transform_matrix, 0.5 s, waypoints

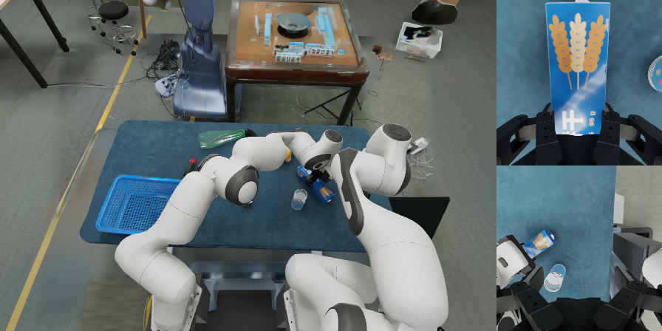R 298 -364 318, 4 0 -100, -100 -1 -4, 85. L 494 -308 39, -3 1 -100, -57 82 3, 44. Camera -186 -10 1157, 56 1 -83, 5 -100 2
right matrix: 0.012 -0.999 0.041 0.298 -1.000 -0.012 -0.001 -0.364 0.002 -0.041 -0.999 0.318; gripper: 0.085
left matrix: -0.823 -0.567 -0.031 0.494 -0.568 0.823 0.012 -0.308 0.019 0.027 -0.999 0.039; gripper: 0.044

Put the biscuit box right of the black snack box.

right matrix: 0.011 -0.999 0.042 0.298 -1.000 -0.011 -0.001 -0.364 0.002 -0.042 -0.999 0.318
left matrix: -0.837 -0.547 -0.003 0.502 -0.547 0.837 0.002 -0.317 0.002 0.003 -1.000 0.027; gripper: 0.005
